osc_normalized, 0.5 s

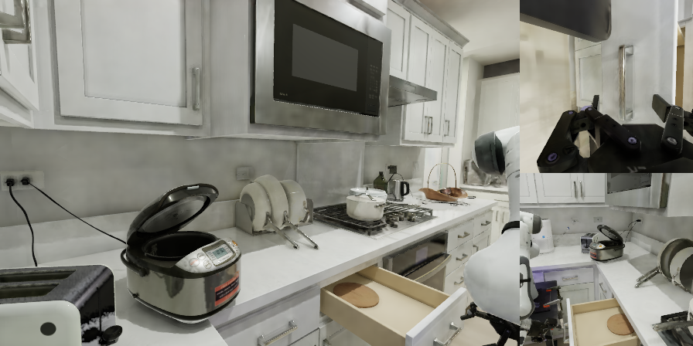R 192 -402 -125, 73 26 -63, 65 -2 76, 79. Camera -2 572 431, 80 -60 -8, -60 -80 1

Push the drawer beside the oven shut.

[0.249, -0.005, 0.004, 0.000, -0.002, 0.001, -0.81]
